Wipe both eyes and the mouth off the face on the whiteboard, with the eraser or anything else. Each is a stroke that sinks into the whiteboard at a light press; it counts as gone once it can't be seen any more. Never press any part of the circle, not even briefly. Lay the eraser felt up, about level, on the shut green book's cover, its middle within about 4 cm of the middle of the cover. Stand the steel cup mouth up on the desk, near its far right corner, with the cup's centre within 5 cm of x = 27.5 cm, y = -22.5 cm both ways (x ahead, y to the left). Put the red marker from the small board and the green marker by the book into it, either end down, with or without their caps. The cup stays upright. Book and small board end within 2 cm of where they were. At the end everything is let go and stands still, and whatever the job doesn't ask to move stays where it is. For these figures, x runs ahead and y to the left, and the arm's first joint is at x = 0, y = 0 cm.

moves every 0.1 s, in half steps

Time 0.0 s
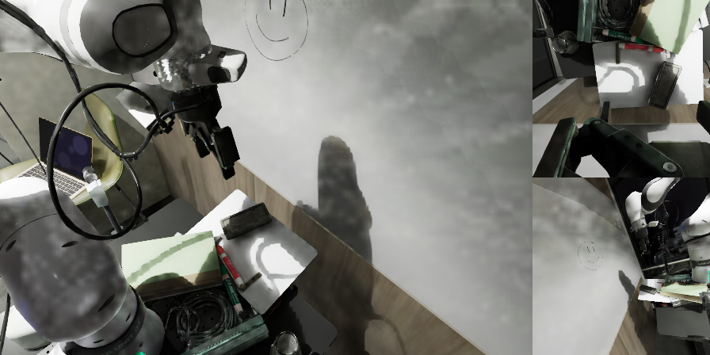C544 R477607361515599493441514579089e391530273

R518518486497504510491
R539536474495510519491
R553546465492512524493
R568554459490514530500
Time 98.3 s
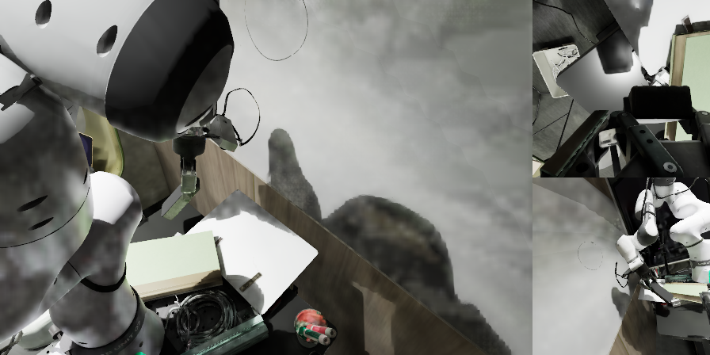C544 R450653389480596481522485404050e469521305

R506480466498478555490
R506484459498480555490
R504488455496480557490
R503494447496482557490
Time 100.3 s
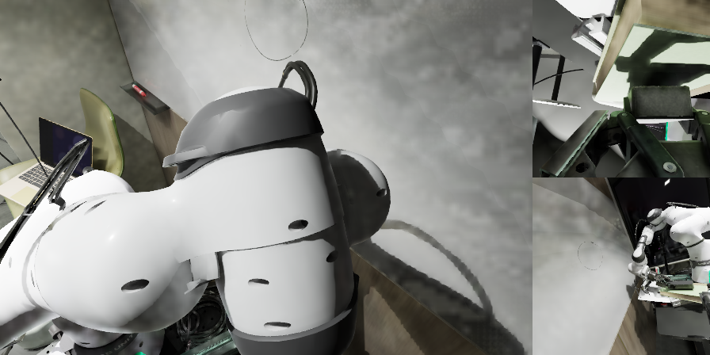C544 R447667356421550465548515413050e501556289

R529512502
R529512502
R527514504
R529510504
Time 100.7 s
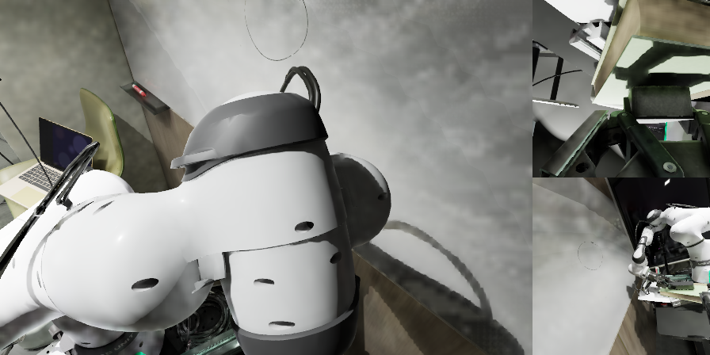C544 R447668356421549464548515414050e502557289

R529508504
R529506504
R529504504
R529504504
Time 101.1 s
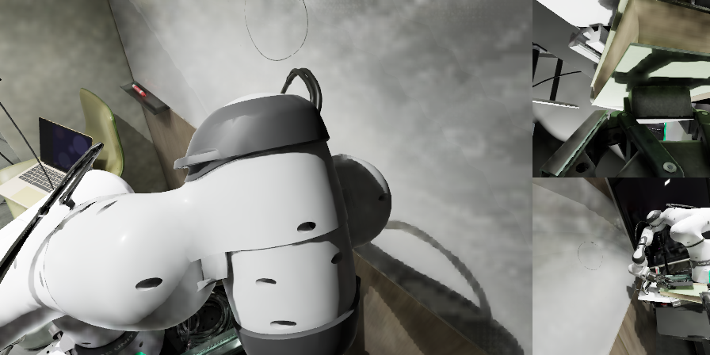C544 R448669356421550464548515414050e502557290

R525502503
R517500500
R508498499
hold
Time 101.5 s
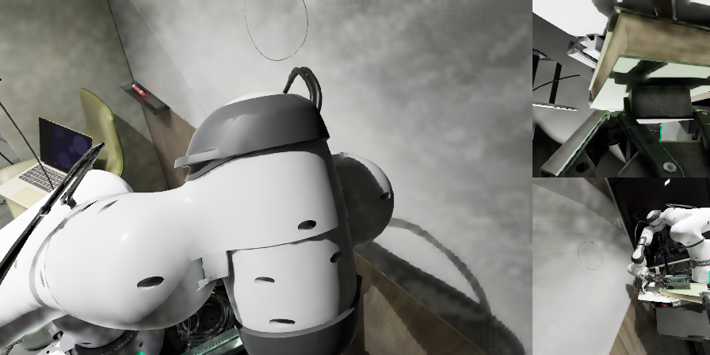C544 R450670357422551464549514414050e502557290

hold
hold
hold
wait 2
R500500500500500500530
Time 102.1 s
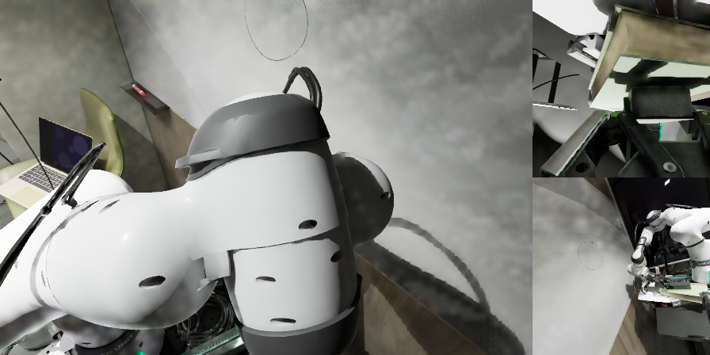C544 R450669356422550463549514414050e502558290

R500500500500500500530
R500500500500500500530
R500500500500500500523
R500500500500500500515
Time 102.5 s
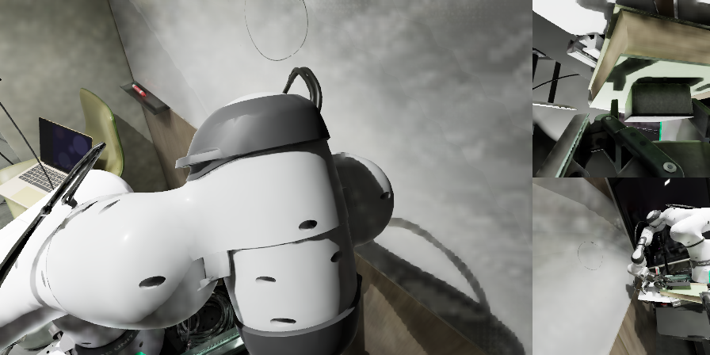C544 R450669356422550463549514414077e502558290

R500500500500500500506
hold
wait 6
R510460505
R519422510
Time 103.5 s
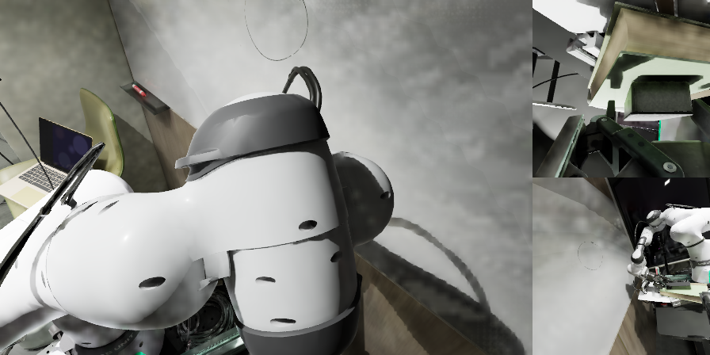C544 R451668357422550462550514415080e502557290

R527386515
R532366516
R524400506496506500500e464452473
R512440498495506498500e475466484
